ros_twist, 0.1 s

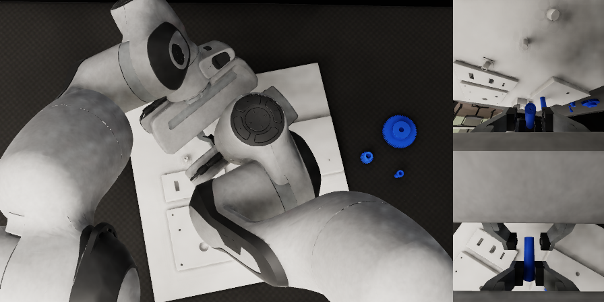R 511 19 96, 11 8 -99, 65 -76 1, 13. L 535 41 88, -56 -48 -67, 64 -77 1, 32. Camera 276 35 1121, 21 0 -98, 0 -100 0

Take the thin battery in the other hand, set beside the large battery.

right_twist: {linear: {x: 0.000, y: 0.000, z: 0.000}, angular: {x: 0.00, y: 0.00, z: 0.00}}
right_gripper: {position: 0.000}
left_twist: {linear: {x: -0.007, y: 0.001, z: 0.005}, angular: {x: 0.00, y: 0.00, z: 0.00}}
left_gripper: {position: 0.018}
